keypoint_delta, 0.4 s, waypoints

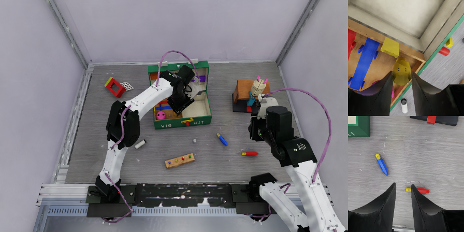R 289 740 368, -8 64 76, 100 0 10, 22. L -6 850 514, 21 97 15, 56 1 -83, 25. Camera 955, -2 87 50, 100 2 0

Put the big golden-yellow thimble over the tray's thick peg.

R498500500507500501498500500 L501505500487500522515500480
